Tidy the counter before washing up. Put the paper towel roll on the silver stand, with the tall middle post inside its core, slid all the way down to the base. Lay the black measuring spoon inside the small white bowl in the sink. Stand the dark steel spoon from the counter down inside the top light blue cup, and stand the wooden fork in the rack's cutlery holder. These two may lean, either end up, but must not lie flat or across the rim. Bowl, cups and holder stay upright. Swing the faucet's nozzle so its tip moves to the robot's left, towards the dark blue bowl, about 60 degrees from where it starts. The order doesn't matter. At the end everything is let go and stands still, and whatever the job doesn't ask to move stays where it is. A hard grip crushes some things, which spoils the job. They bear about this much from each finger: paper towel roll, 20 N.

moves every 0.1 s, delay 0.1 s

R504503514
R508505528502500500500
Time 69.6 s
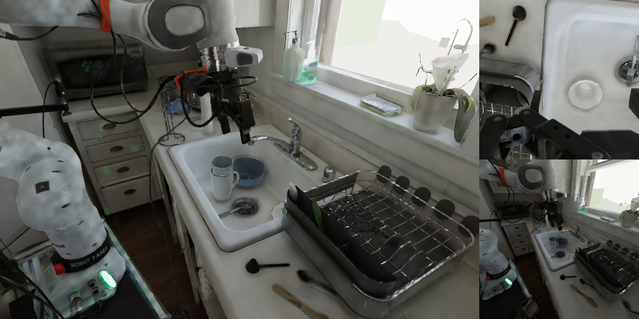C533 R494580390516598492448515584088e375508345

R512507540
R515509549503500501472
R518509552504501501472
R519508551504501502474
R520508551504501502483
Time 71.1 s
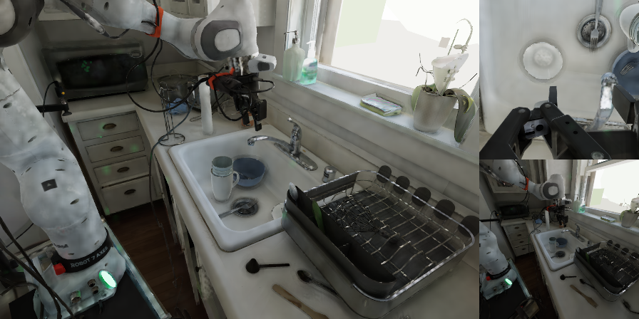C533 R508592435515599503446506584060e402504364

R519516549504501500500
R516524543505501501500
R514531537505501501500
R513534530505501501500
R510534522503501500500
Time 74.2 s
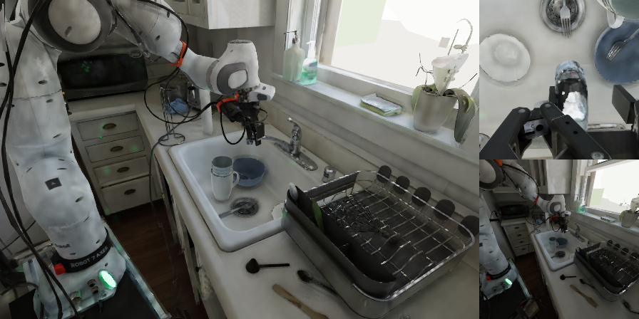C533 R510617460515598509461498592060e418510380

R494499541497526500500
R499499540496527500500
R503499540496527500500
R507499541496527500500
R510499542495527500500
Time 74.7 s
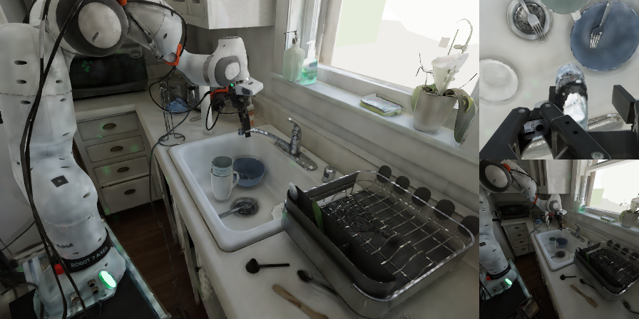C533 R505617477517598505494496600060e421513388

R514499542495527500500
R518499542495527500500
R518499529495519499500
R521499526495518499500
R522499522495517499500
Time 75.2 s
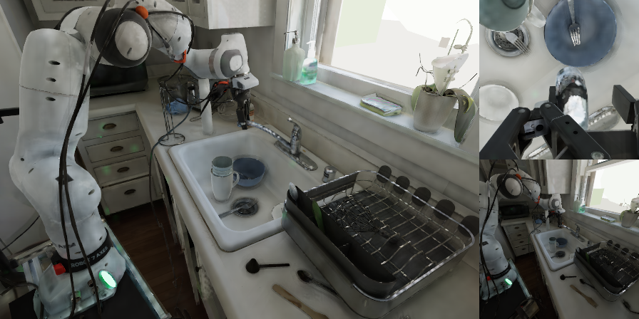C533 R506618492515599500524496597060e426520399

R522497521495517499500
R518497515495512499500
R517497514495511499500
R516497511496510499500
R515496510496509499500
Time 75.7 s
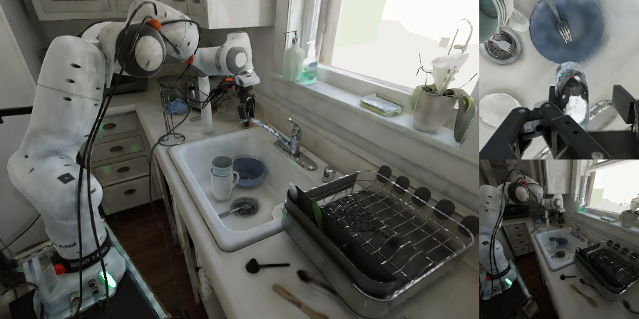C533 R510618499515599496540498591060e430528406

R514496508496508499500
R513496507496508499500
R512497506496508499500
R511497506496507499500
R511497505496506500500
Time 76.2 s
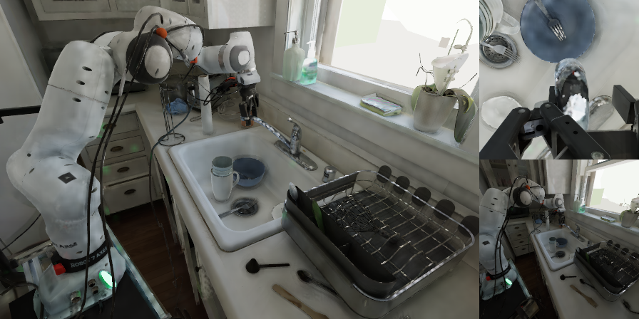C533 R513618503515599494549498587060e432533411

R509497503497505500500
R508496500497503500500
R506496498497502500500
R505496496497502500500
R504496495497502500500
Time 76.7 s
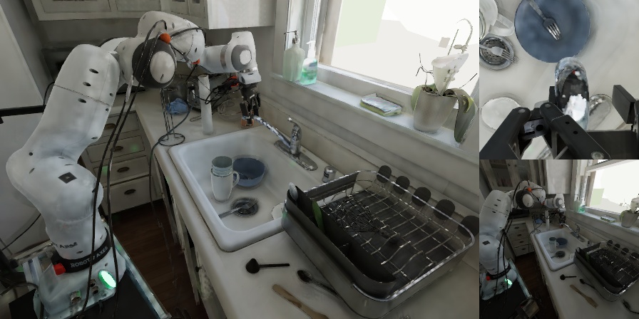C533 R514618505515599494552498586060e434536413

R504496495497501500500
R503497496
R502498498
hold
hold
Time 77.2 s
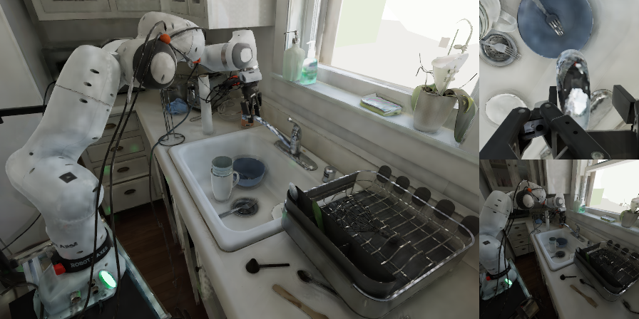C533 R515617504515598491553500585060e434537414

hold
hold
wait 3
R498475496
R497451492
R494435478500497501468
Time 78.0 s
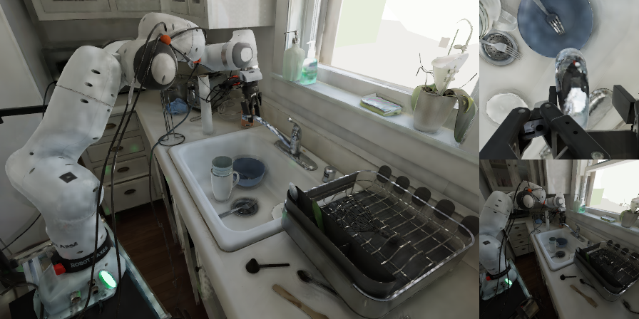C533 R516616504515598490553500585060e434537413

R490427464501494502468
R487442453501493502471
R485460445501494503480
R483478441500494503489
R483491450500495503500
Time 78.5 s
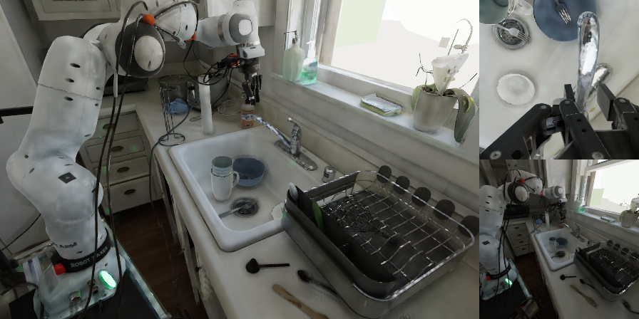C533 R515593494515599492549500587030e430527405

R483499451501495502500
R484502451502494501500
R485504448503494501500
R486503455503494501500
R485505453503494500500
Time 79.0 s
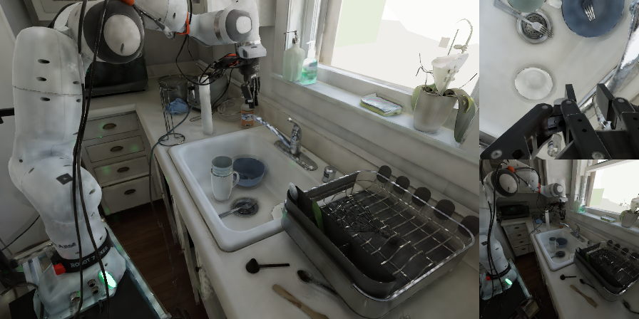C533 R512591478511599491545503589029e424517394

R485507452503494500500
R485509448503494500500
R486508456503494500500
R487509455503494500500
R486511455503494499500
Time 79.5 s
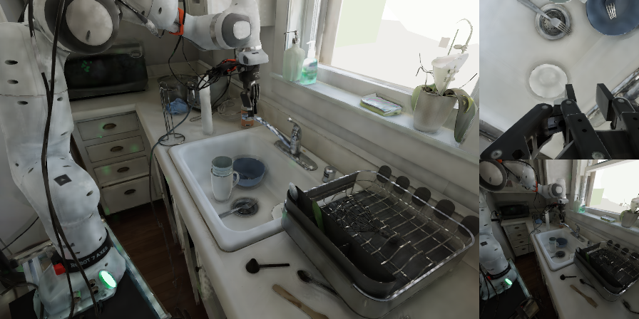C533 R510593463509599492540503592029e418511384

R487513451503493499500
R487511459503494499500
R488512457503494499500
R488513456504494499500
R488515453504493499500
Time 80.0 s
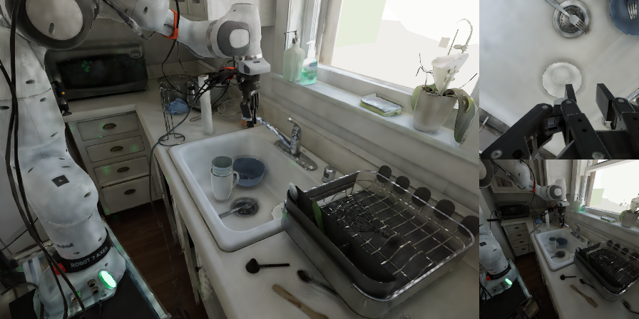C533 R509597448508599493535503594029e413507375

R489513460503494499500
R489514459503494499500
R489514459503494499500
R489517455503493499500
R490514462503494499500
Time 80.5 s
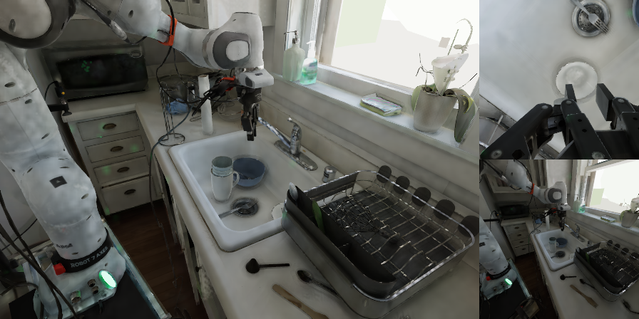C533 R508601433506600495530503595029e408505368

R490515461503494499500
R491515460503494498500
R491518456503493498500
R492515463503494498500
R492516462503494498500
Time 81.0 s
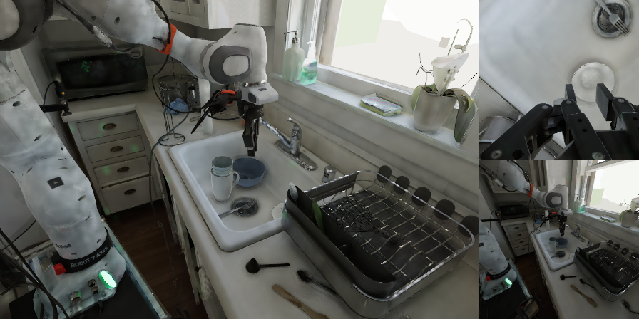C533 R507606418505600496525503597029e405504362

R492516461502493498500
R493518457502493498500
R493516464502493498500
R494516463502493498500
R495517462501493497500
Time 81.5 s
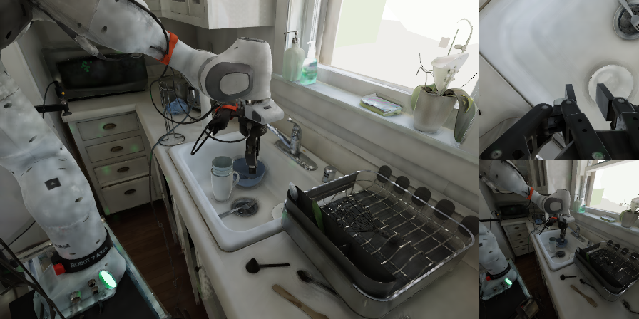C533 R507612403503600498520502598029e403504358

R496519458501493497500
R496516465501493497500
R496517463501493497500
R497517462500493497500
R498519458500492497500
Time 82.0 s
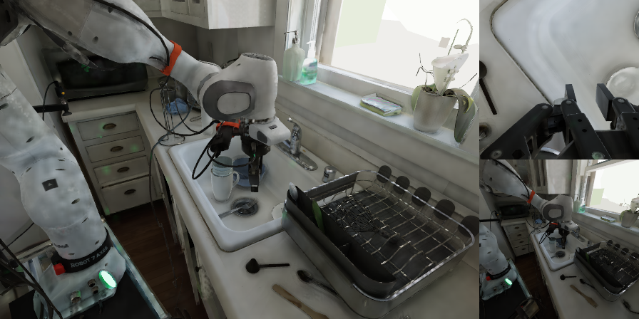C533 R508618389501600499516500599029e402504356

R497517465500493497500
R499518464500493497500
R500520463499492498500
R502523459499492498500
R502521466499493498500
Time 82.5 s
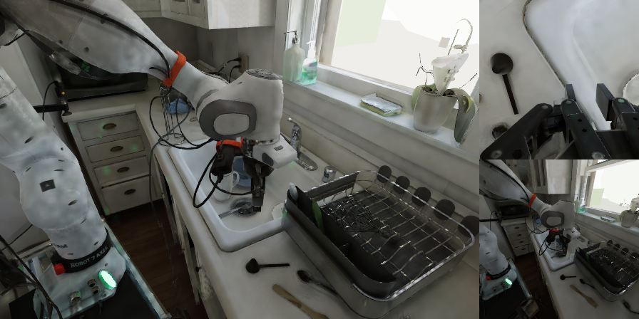C533 R508623375500600501510499599029e403504354

R503523465499493498500
R504525465499493498500
R505527463499492498500
R504524469499493498500
R505524475499494499500
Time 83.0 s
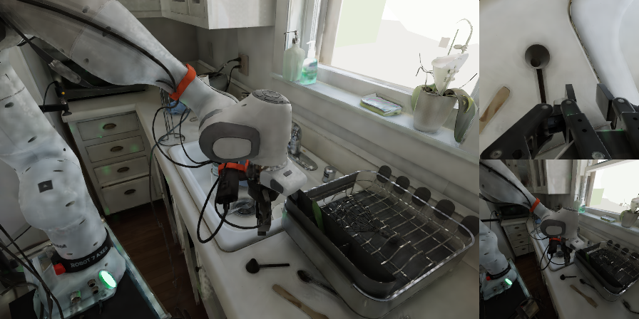C533 R510629361500600500504500600029e407505354

R505523481500495499500
R506521484500495499500
R507519486500495498500
R507516487499496498500
R506513490499496498500
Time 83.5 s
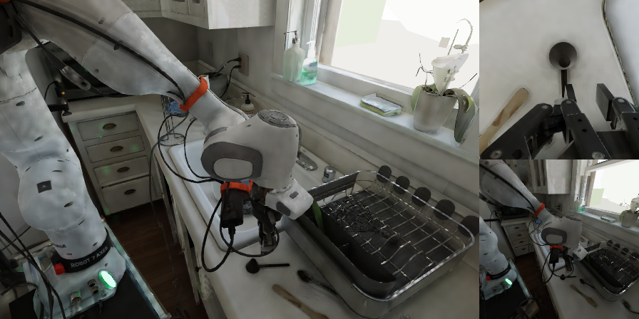C533 R511636353499600501500499600029e412506356

R505512492499497498500
R505511493500497498500
R505511493500497498500
R504511492499497498500
R503509493499497498500
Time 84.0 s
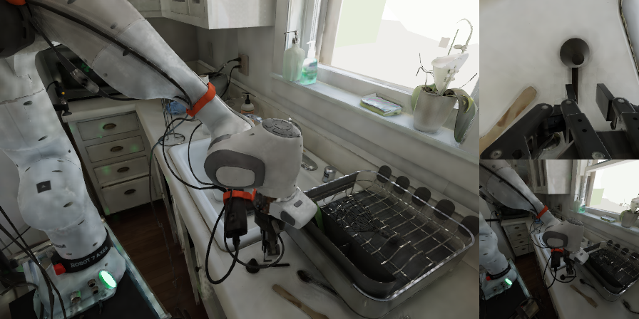C533 R512638350498600501498499600029e415506358

R502508496499497498500
R502506498
R502505499
R501504500
R501504500
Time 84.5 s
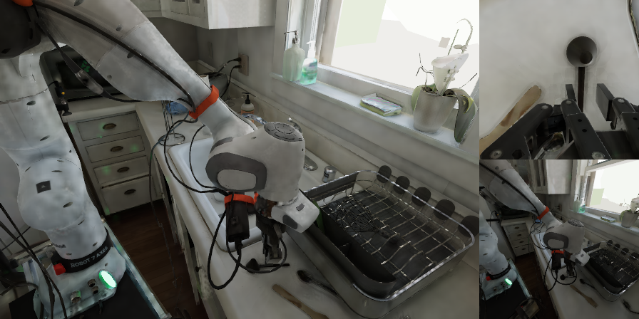C533 R513639348498600500497500600029e417507359

R500504500
R498504501
R497503502
R497502503
R498500503
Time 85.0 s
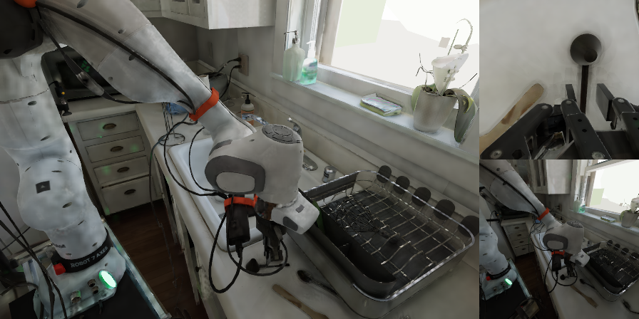C533 R513641348500600499495501600029e417507359

R499499502
R499498501
R499498501
R499498501
R499498501
R499498501
R499498501
R499498501
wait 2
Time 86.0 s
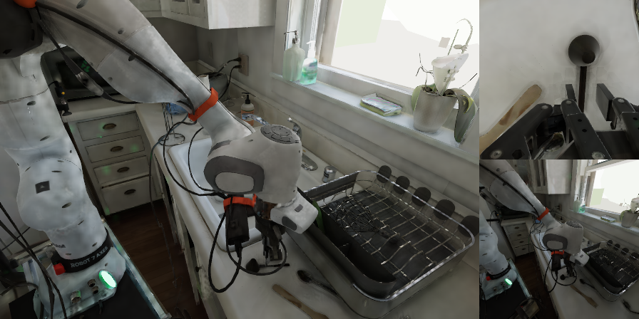C533 R513641348500600499495501600029e417507359

hold
hold
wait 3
R499507500
R499513501
R498517501
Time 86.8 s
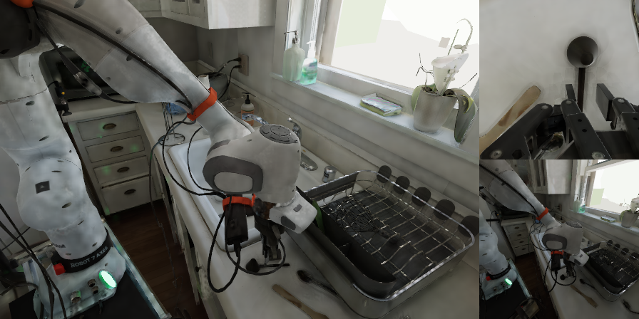C533 R512641349500600500495500600029e417507359

R500517501
R502517500
R504517498
R505515498
R505515497
